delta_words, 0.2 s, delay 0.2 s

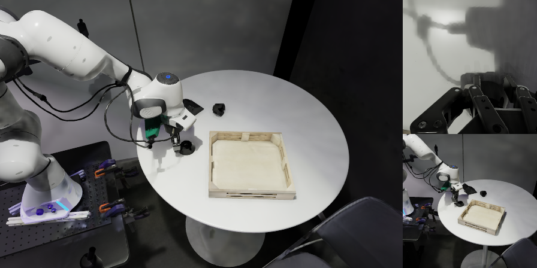R -105 818 647, 0 100 1, -17 -1 99, 35. Camera 837, 0 75 66, 100 0 0

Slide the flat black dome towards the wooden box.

R right 31 down 3 tipnear 1 open 1
